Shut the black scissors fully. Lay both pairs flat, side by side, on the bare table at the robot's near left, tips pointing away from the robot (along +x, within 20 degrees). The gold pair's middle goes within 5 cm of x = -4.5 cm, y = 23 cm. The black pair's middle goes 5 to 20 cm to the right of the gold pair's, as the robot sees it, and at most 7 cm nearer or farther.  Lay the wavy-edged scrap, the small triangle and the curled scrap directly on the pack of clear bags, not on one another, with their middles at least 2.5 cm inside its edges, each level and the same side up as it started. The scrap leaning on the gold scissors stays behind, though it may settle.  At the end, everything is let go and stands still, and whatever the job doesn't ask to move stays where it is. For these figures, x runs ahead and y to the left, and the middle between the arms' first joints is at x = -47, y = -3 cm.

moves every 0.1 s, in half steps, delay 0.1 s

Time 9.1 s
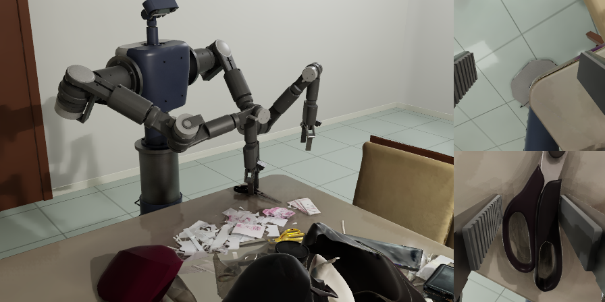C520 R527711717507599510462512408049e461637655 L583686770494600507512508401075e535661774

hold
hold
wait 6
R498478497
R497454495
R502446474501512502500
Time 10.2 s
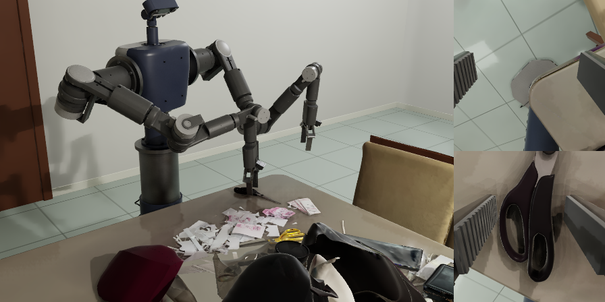C520 R525710717506599509462511408054e461636653 L583686770494600507512508401075e535661774

R511444452504526502500
R518468423505544504500
R522490403506556506500
R523498394508558504500
R522498396508558504500
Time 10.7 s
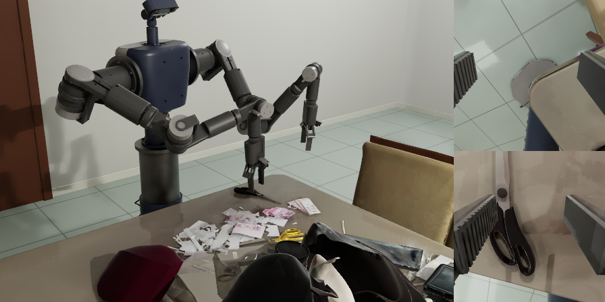C520 R529701700506599511432513428054e461634643 L583686770494600507512508401075e535661774

R523498394506558506496
R523498394506558506500
R523498394509560506495
R523498394509560506500
R521500395506560506500
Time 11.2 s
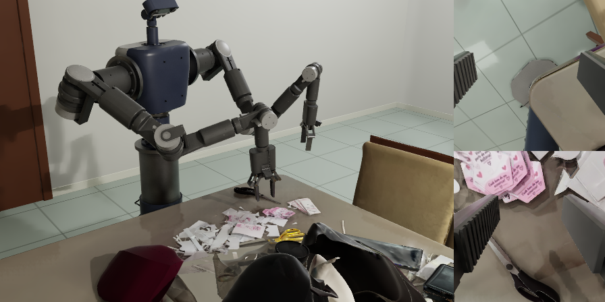C520 R535699673508599515404512475050e456636630 L583686770494600507512508401075e535661774

R521500397506558506500
R522498399508558504500
R521496395508560504500
R522496396509558506494
R522498399509558506494
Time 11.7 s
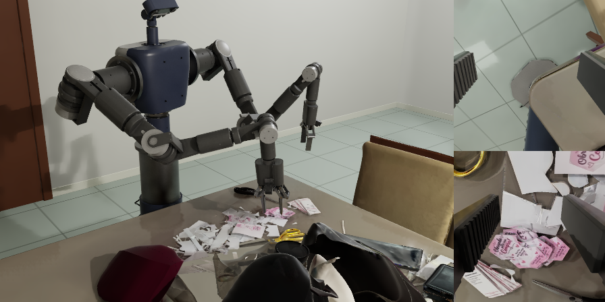C520 R541700647511598516405506531049e453635622 L583686770494600507512508401075e535661774

R519502413506554506495
R516506422506548506500
R509520453504526502500
R503532479
R499522496
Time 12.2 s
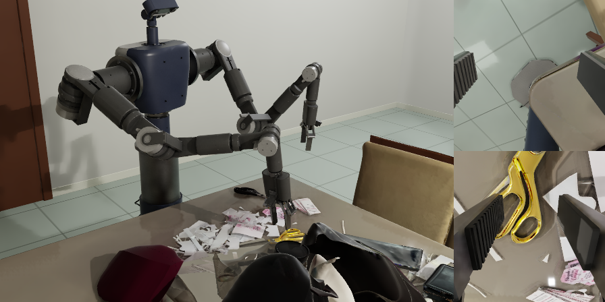C520 R546702627514598516424501565044e453631618 L583686770494600507512508401075e535661774

R497508499
hold
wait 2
R499516491500504500500
R498530482500508500500
R494536484
